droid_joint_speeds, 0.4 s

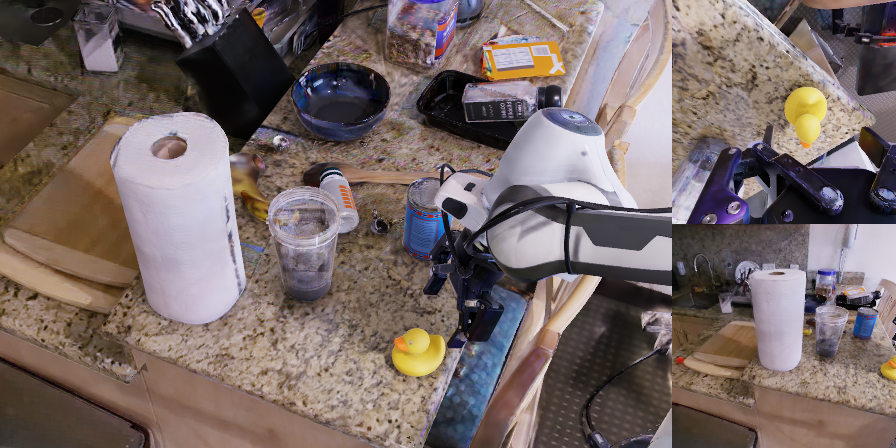R joints 22 -41 -19 -161 11 128 -77, 346 92 85, 8 34 -94, -98 21 0, 88. Camera -179 526 983, 61 -32 -73, -46 -89 0

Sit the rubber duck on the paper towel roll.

[0.18, 0.28, -0.09, -0.12, 0.14, 0.39, -0.17, 0.00]
